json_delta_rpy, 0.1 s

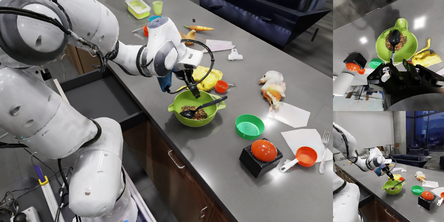R 466 163 157, 40 -17 -90, 36 93 -2, 44. Camera -40 -346 787, 40 56 -72, 81 -58 0

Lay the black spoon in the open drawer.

{"arm": {"position": {"x": 2.7, "y": -2.4, "z": -0.3}, "rotation": {"roll": 0.2, "pitch": 0.2, "yaw": -0.3}, "grip": 0.51}}
